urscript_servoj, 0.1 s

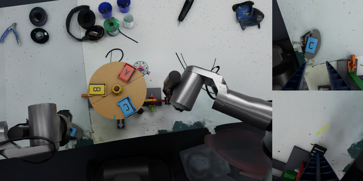R joints -50 -59 67 -100 -63 70 31, 319 -211 46, 0 1 -100, -90 -43 0, 0. L joints -75 63 -94 -127 -116 -72 102, 252 204 104, 1 15 -99, 99 -16 -2, 47. Camera 241 -57 859, 17 -2 -99, -11 -99 0
servoj([-0.8752, -1.0272, 1.1697, -1.7539, -1.0976, 1.2284, 0.5407]) # right
rq_move(255) # right
servoj([-1.3089, 1.1020, -1.6450, -2.2091, -2.0207, -1.2492, 1.7834]) # left
rq_move(136) # left

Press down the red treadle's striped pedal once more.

servoj([-0.8886, -1.0463, 1.1586, -1.7864, -1.1136, 1.2504, 0.5513]) # right
servoj([-1.3177, 1.0969, -1.6333, -2.2049, -2.0085, -1.2594, 1.7587]) # left
rq_move(138) # left
